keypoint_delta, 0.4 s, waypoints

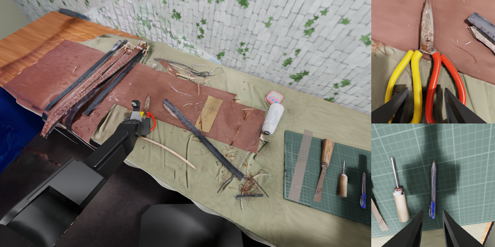R 668 578 108, 0 100 0, 87 0 -49, 27. L -196 647 379, 4 76 65, 100 0 -5, 49. Base. Camera 665, 0 86 50, 100 0 0

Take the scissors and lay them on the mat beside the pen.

R501499500495501503503501499 L500505501504498502496498502 B500500500
